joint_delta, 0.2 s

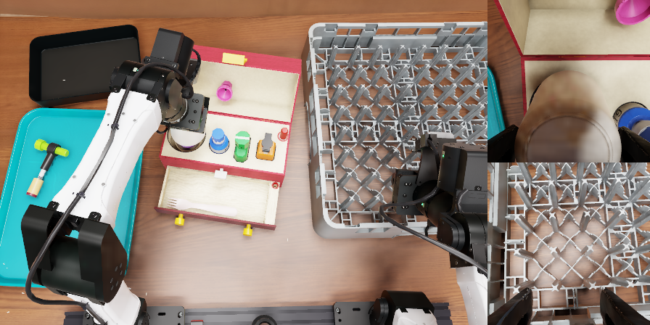R joints -3 53 55 -61 -1 0, 236 -266 215, 55 -3 -83, -6 -100 0, 41. L joints -14 104 92 -62 -1 -4, 390 144 172, 27 -7 -96, -19 -98 2, 63. Camera 32 36 907, 33 -1 -94, -2 -100 1

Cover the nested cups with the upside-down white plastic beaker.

R500500500500500500501 L501560531444500499496
